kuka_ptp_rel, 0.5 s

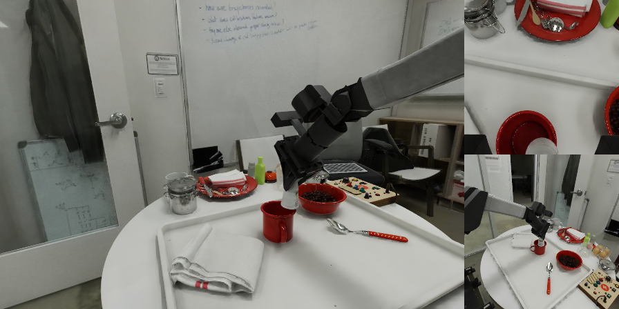R joints 5 145 119 -21 0 0, 618 58 152, 69 7 -72, 9 -100 0, 32. Camera 223 437 376, 85 -45 -25, -48 -88 -3

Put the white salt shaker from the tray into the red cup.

PTP_REL {A1 0.41, A2 2.59, A3 4.35, A4 -1.93, A5 0.33, A6 0.07}
GRIP(21.8)
